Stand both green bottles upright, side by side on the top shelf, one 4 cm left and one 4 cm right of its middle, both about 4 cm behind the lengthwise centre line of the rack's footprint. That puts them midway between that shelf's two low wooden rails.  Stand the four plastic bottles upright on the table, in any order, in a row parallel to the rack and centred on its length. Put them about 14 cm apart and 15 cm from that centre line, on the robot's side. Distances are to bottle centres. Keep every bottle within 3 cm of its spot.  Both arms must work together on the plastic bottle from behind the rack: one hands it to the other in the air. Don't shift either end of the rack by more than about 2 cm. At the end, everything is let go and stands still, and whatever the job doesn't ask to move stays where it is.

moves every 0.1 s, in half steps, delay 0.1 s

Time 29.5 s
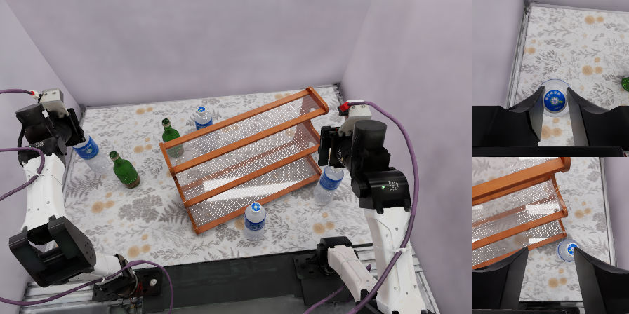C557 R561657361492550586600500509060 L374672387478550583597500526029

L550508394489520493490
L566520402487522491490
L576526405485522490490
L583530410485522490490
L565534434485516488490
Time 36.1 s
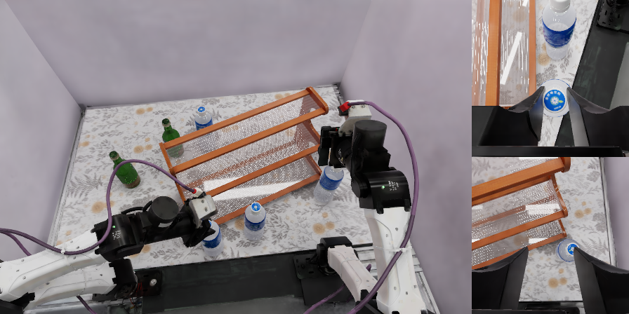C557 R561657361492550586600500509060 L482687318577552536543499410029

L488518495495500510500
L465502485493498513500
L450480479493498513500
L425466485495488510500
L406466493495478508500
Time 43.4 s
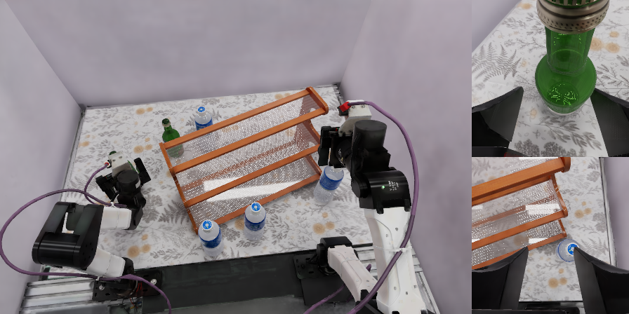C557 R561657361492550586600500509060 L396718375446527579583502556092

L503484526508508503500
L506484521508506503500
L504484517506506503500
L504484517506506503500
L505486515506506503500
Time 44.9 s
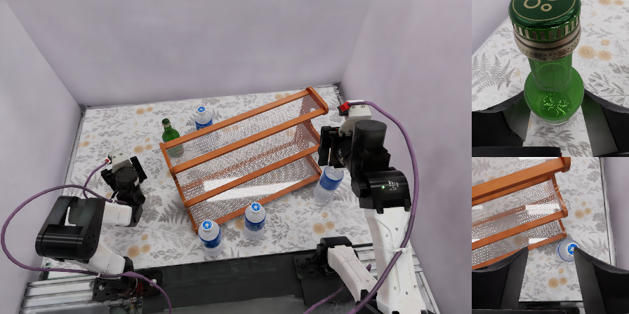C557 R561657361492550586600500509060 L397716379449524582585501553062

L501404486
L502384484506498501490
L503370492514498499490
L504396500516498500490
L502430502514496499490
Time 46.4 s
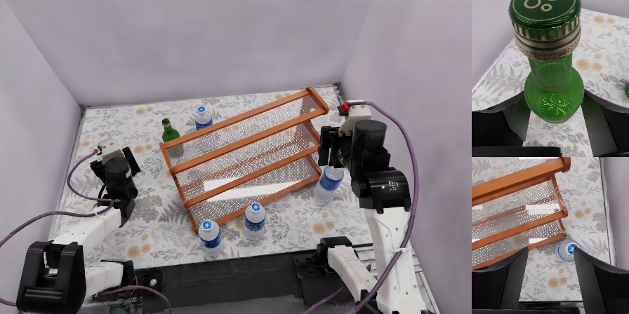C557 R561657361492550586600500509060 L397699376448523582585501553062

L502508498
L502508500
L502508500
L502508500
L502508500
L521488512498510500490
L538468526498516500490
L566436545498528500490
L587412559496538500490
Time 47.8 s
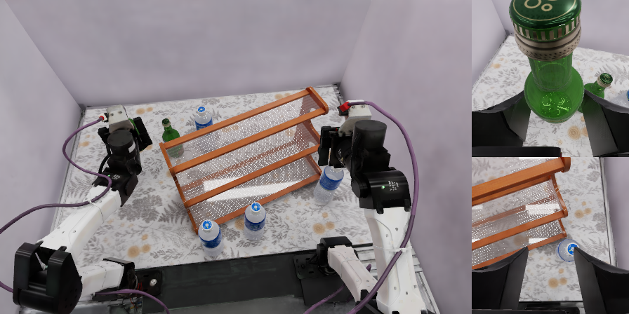C557 R561657361492550586600500509060 L414673389467516593594494534062

L617450536481550510490
L622446528483552510490
L628442523485552511490
L633442513487552511490
L634444507487552511490
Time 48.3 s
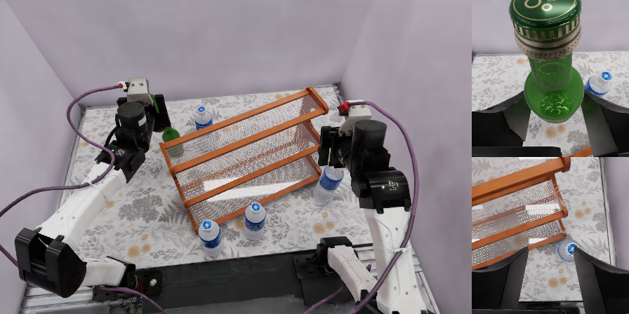C557 R561657361492550586600500509060 L438655398495519598600496505062

L637450499487552511490
L637454495489552511490
L626468490489548511490
L614480487491544511490
L602488486491540511490
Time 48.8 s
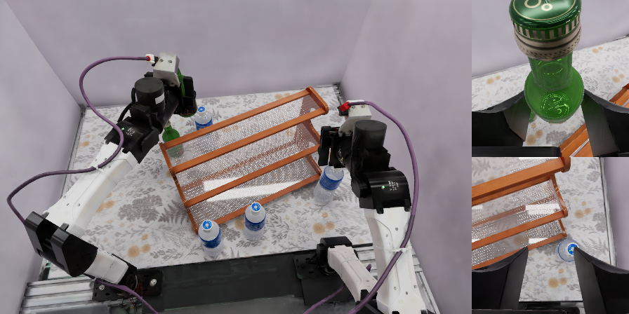C557 R561657361492550586600500509060 L461641399520519596598497481062

L571500489491530511490
L572500487493530509490
L578498483495530510490
L592492481497534508490
L578492483497530506490
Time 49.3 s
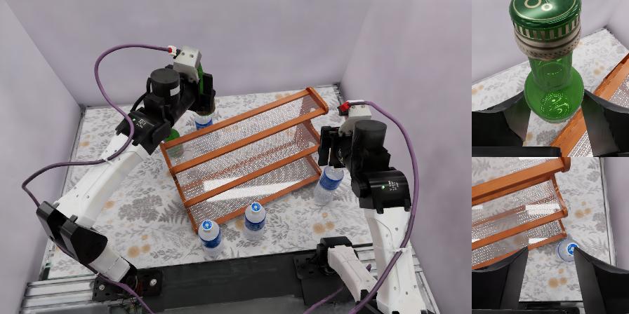C557 R561657361492550586600500509060 L477638398535522591593498464062

L583496478497532506490
L581500478497532506490
L591500477499534508490
L576502479499528506490
L583506476499530506490
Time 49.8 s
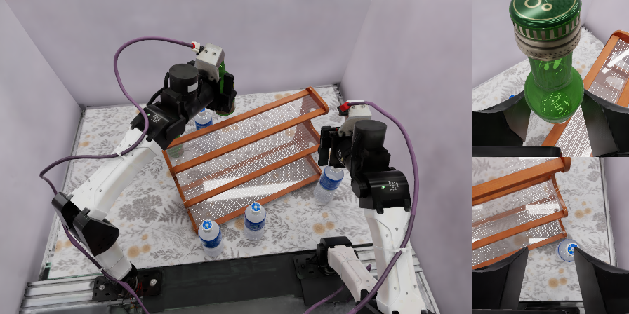C557 R561657361492550586600500509060 L492636395548523585587498451062

L583508474499532506490
L589504474499532506490
L570502479501528506490
L565512476501526506490
L554518477499524506490
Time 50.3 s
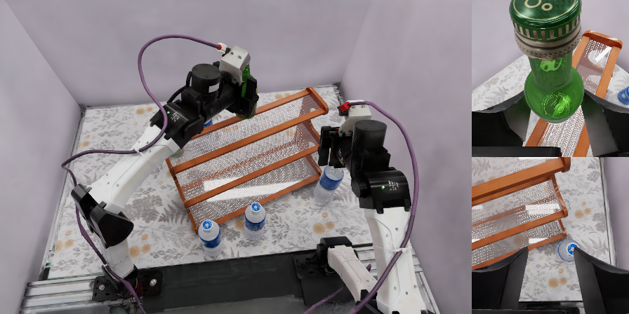C557 R561657361492550586600500509060 L506636393558523578580498441062

L548518481502522504490
L546516486502520504490
L535518487504518502490
L527516491504514502490
L521514492506514501490
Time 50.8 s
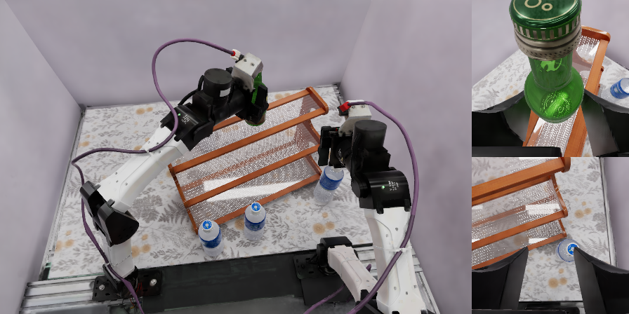C557 R561657361492550586600500509060 L513641390564526572576498434062

L519518494506512501490
L517518494504512502490
L513516491504512500490
L509520489502510502490
L509522489502510502490
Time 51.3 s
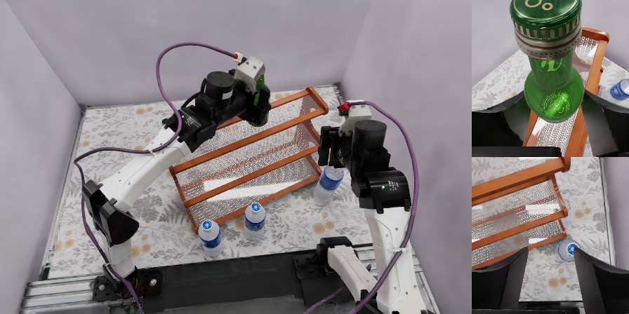C557 R561657361492550586600500509060 L515642391565525572575498434062

L506522484500510504490
L502522482497510506490
L500522480497510508490
L500524480495510508490
L498524480495510508490
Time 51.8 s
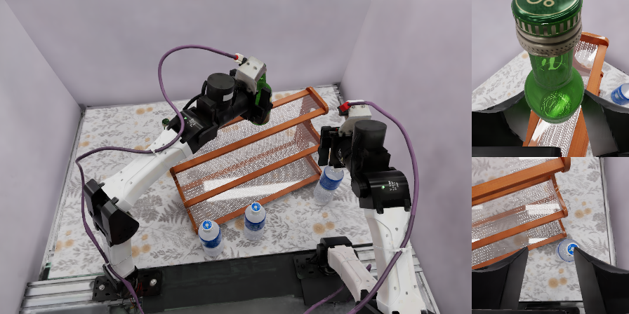C557 R561657361492550586600500509060 L516642392565521573575498433062

L500524480495510508490
L500522482493508507490
L499522488493506507490
L499522492493502507490
L499520494493502505490
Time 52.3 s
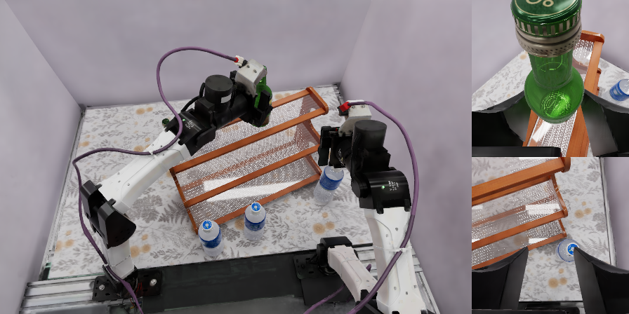C557 R561657361492550586600500509060 L516642390568521570572500431062

L496510502
L494510503
L494510503496496504490
L494510503
L496510504
L496510502
L496510502
L496510502
L496510502
L496510502
L498508502
L498508502
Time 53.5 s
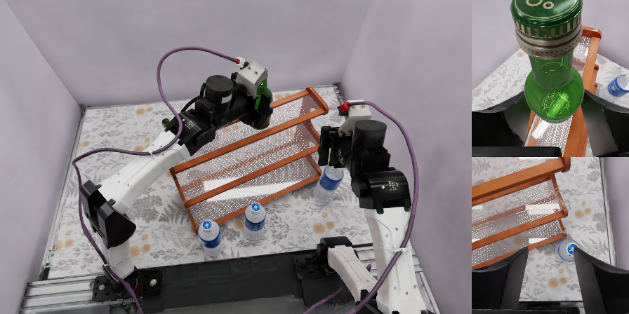C557 R561657361492550586600500509060 L516644389569523568570500429062

L500508502
L500508504
L502508502
L502508504500498500532
L502506502500500500532
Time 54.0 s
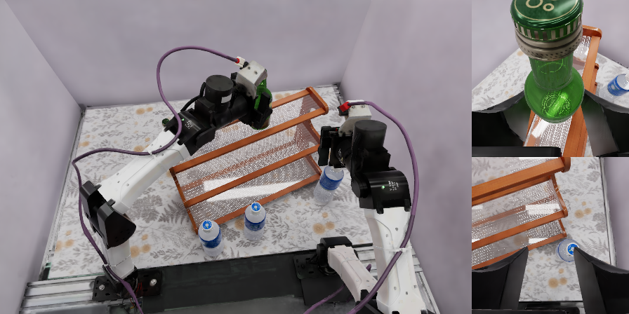C557 R561657361492550586600500509060 L516644388569524569571499429062

L500506504500498500530
L504500502
L488494483
L467490465
L442486452
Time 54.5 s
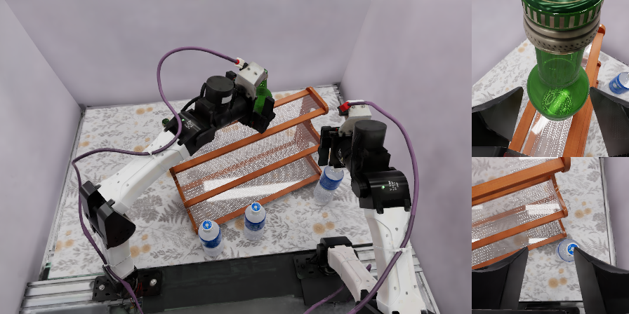C557 R561657361492550586600500509060 L514646388567527569572499430092

L427466449507504495500
L424458452509504491500
L420474474507504493500
L418498494505504494500
L421514508502506496500
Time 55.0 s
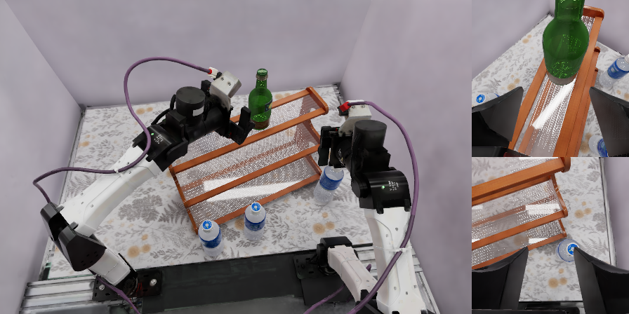C557 R561657361492550586600500509060 L499642378566526570573498432092

L426524521502506498500
L431522527504508498500
L435514532506508497500
L438516538508508497500
L440516542510506499500
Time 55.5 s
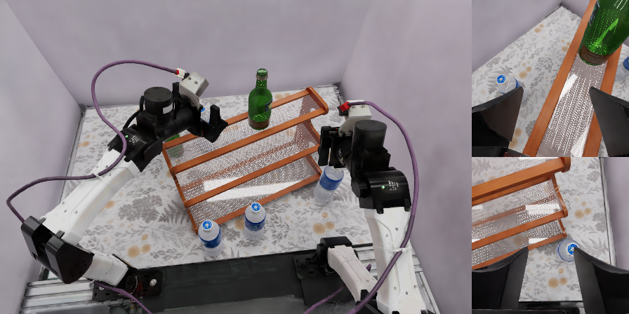C557 R561657361492550586600500509060 L483647382563528572576495435092

L443516545510506499500
L445516549510504499500
L443520551510504499500
L445526553510504499500
L444538555508504501500
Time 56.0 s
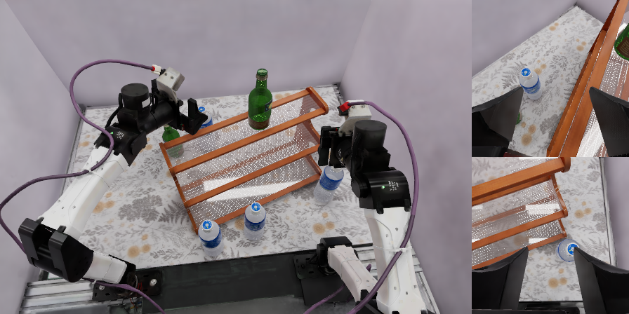C557 R561657361492550586600500509060 L468651391560527576579494439092

L444548555506504503500
L446558555506504503500
L447568549504504502500
L448574543506504503500
L448574539506502503500
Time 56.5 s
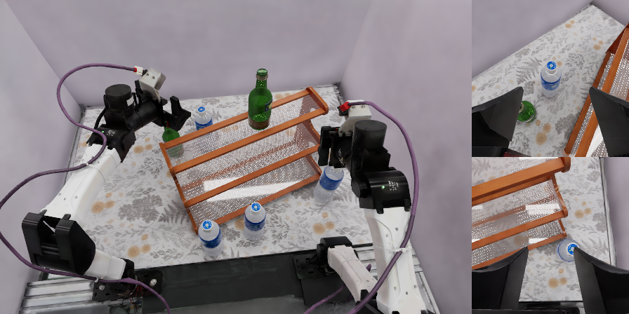C557 R561657361492550586600500509060 L453658400555526579583493444092

L451578529508502503500
L454582522510502503500
L456584516510502503500
L461584508512500505500
L464580502514500505500
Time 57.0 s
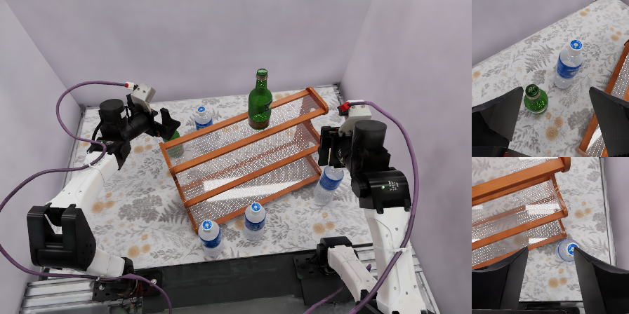C557 R561657361492550586600500509060 L442674402551527582586492449092

L466580497514500505500
L467578493514500505500
L465574489514498505500
L469570487514498505500
L478548494514502505500
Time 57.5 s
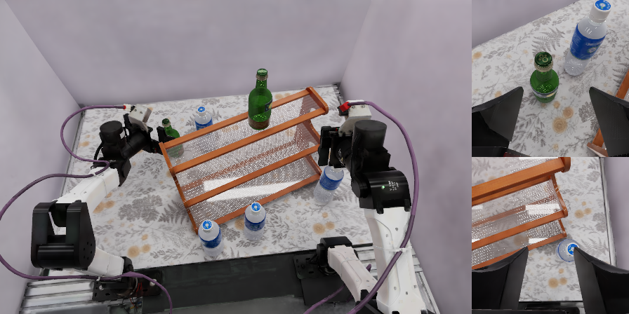C557 R561657361492550586600500509060 L435691399546528584589492454092

L480542496514502505500
L482538498514502505500
L483548492510502505500
L485552490508502505500
L488538495508502505500
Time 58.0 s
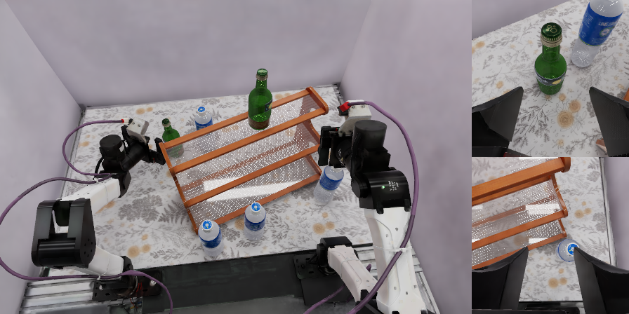C557 R561657361492550586600500509060 L431699396543525587590494457092

L490530495508504505500
L492524497508504505500
L490528495505504507500
L493532493503504506500
L493534493503504506500
